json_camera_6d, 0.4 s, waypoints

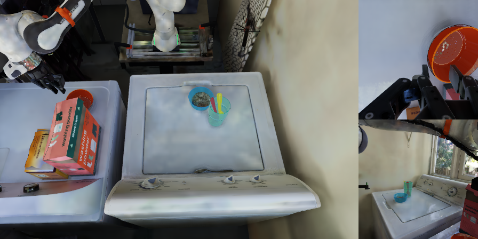R -517 -124 990, 17 50 85, 98 -1 -19, 35. Camera 958, 0 -46 -89
{"arm": {"position": [-0.517, -0.124, 0.990], "rotation": [0.083, -0.869, 0.488, 0.981, -0.014, -0.192], "gripper": 0.035}}

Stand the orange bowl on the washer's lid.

{"arm": {"position": [-0.505, -0.101, 1.045], "rotation": [0.260, -0.891, 0.371, 0.944, 0.154, -0.293], "gripper": 0.035}}
